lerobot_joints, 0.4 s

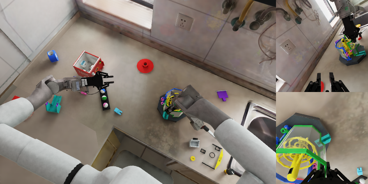R joints 116 6 -127 -79 -80 -51 -23, 445 36 121, 8 23 -97, -94 34 0, 3. L joints -25 99 60 -94 -59 -58 -31, 406 336 234, 58 -82 -4, -70 -47 -54, 19. Camera 99 26 1024, 36 19 -91, 47 -88 0
{"right_j1.pos": 116.0, "right_j2.pos": 6.4, "right_j3.pos": -127.5, "right_j4.pos": -79.3, "right_j5.pos": -80.4, "right_j6.pos": -50.7, "right_j7.pos": -22.9, "right_grip.pos": 4, "left_j1.pos": -24.9, "left_j2.pos": 98.6, "left_j3.pos": 60.0, "left_j4.pos": -94.0, "left_j5.pos": -59.1, "left_j6.pos": -58.3, "left_j7.pos": -30.9, "left_grip.pos": 27}

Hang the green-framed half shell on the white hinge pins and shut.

{"right_j1.pos": 115.2, "right_j2.pos": 6.3, "right_j3.pos": -127.6, "right_j4.pos": -79.4, "right_j5.pos": -80.4, "right_j6.pos": -50.1, "right_j7.pos": -22.1, "right_grip.pos": 0, "left_j1.pos": -24.9, "left_j2.pos": 98.6, "left_j3.pos": 60.0, "left_j4.pos": -94.0, "left_j5.pos": -59.1, "left_j6.pos": -58.3, "left_j7.pos": -30.9, "left_grip.pos": 27}
